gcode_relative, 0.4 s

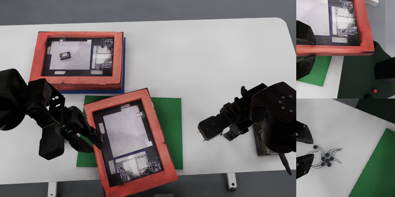R 400 -261 33, 1 1 -100, 89 46 1, 23. L 338 139 60, -28 -41 -87, -27 90 -33, 22. Camera 161 -5 859, 39 -2 -92, -1 -100 2

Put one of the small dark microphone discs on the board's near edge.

T1 G91 G1 X0.8 Y-0.3 Z-12.5 A0.1 B0.0 C-0.3 S0.0
T2 G91 G1 X-18.5 Y-19.8 Z21.8 A0.0 B-0.2 C22.5 S0.0
